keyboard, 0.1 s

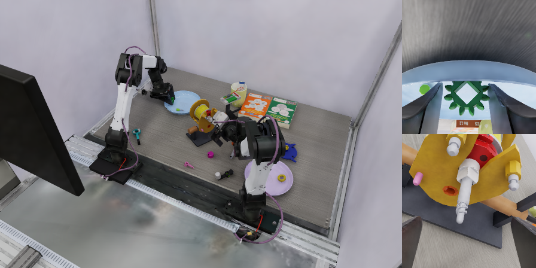R 77 873 971, -61 14 78, 62 -53 58, 86. L -162 979 1296, 24 97 -5, 19 0 98, 40. Camera 1006, 0 69 73, 100 0 0

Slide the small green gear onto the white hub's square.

L> x39
